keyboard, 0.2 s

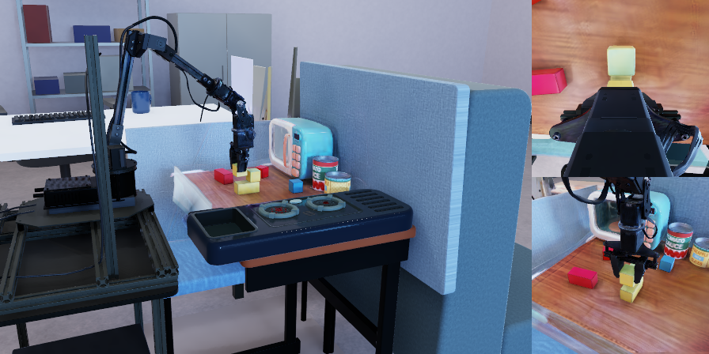R -66 349 1239, 1 100 0, 46 -1 -89, 29. Camera 421, 0 29 96, 100 0 0

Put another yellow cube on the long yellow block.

> f5 x29
